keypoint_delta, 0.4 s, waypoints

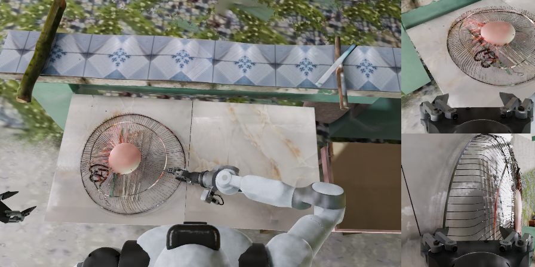R -114 1334 338, -81 54 23, -51 -84 16, 89. L -605 1135 194, 36 79 50, 82 -1 -58, 89. Camera 1379, 1 93 37, 100 -1 0

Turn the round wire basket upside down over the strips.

R527485494516512495500513499 L500500500504500498496500503
